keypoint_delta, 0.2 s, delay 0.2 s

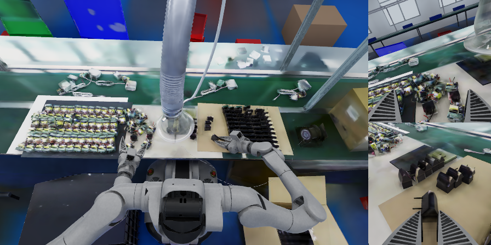R 238 1204 651, -58 63 52, 67 2 74, 26. L -246 1060 559, 1 36 93, 95 30 -12, 119. Camera 1245, 2 84 54, 100 -2 0

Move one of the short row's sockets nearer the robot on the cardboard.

R514510496485501457459500461
